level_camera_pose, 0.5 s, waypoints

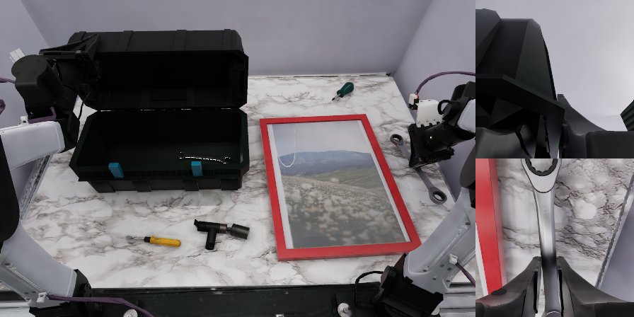R 469 654 477, 0 90 43, 99 -7 15, 15. L -324 390 611, -1 -16 99, 0 -99 -16, 17. Camera 707, 0 80 60, 100 1 0
R617664369500590543599493515015 L419597403499484599500401484017

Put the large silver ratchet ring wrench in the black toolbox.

R619652375506584553598485513000 L419597403499484599500401484011
